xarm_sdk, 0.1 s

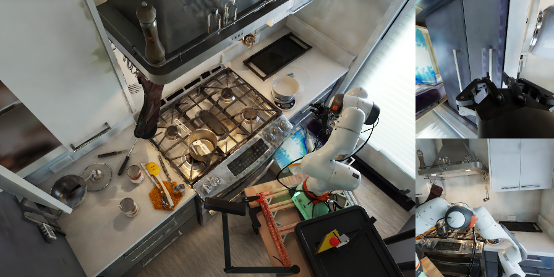R 591 -340 -51, 79 39 -48, 44 20 88, 40. Camera -319 645 1517, 48 -12 -87, -25 -97 0
arm.set_servo_cartesian([590.7, -339.7, -50.9, 118.5, -1.0, 116.1])
arm.set_gripper_position(391)

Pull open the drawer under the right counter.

arm.set_servo_cartesian([616.7, -339.0, -76.6, 120.1, -0.2, 115.5])
arm.set_gripper_position(4)
